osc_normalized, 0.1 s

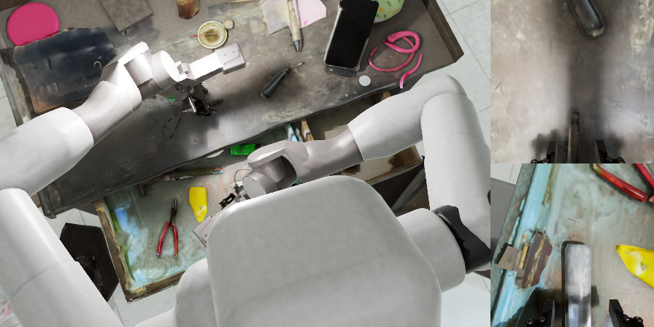R 171 28 -51, -10 33 -94, 96 28 0, 55. L 435 -14 37, 1 -34 -94, -100 -1 0, 40. Camera 65 40 1050, 20 -8 -98, -37 -93 0

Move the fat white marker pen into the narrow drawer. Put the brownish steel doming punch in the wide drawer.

[-0.001, -0.003, -0.028, 0.000, 0.000, 0.000, -0.55, -0.005, 0.001, -0.030, 0.001, 0.004, 0.002, -0.14]
